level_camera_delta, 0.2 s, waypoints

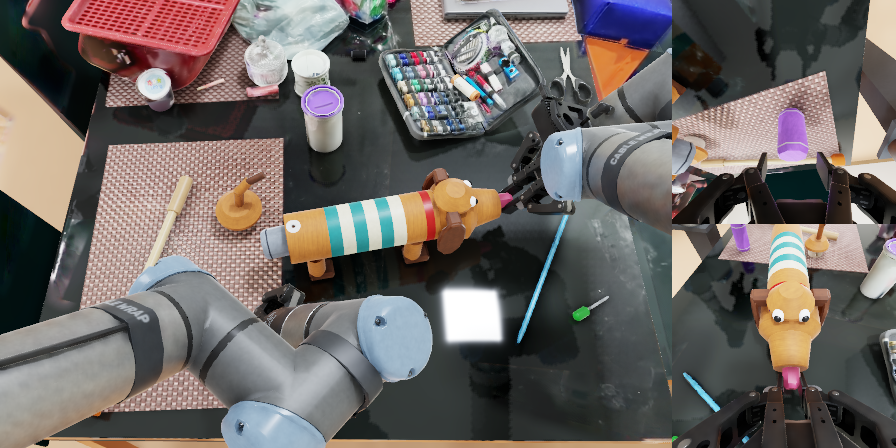R 232 778 457, -57 82 -10, -18 0 98, 20. L -143 768 244, -60 77 23, -35 0 -94, 62. Camera 854, -2 88 48, 100 2 0

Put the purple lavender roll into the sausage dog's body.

R500500500500500500480 L485529503500500500501
